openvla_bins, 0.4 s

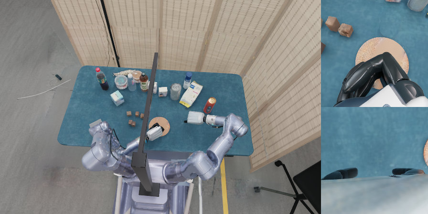R 216 107 1295, -2 47 88, -99 -14 6, 60, tips -13 89 123, -24 139 140, -27 79 87, -39 82 70, -56 79 65. L -33 141 1328, -3 -24 97, 99 -12 1, 39, tips 9 95 116, 28 131 139, 30 80 88, 41 82 68, 57 79 64. Camera 1295, 2 -47 -88

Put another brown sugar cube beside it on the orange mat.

128 128 128 128 128 128 168 128 128 128 128 128 128 128 128 128 128 128 128 128 128 128 108 113 136 104 121 76 118 128 128 128 128 128 128 128 128 128 128 128 128 128 128 128
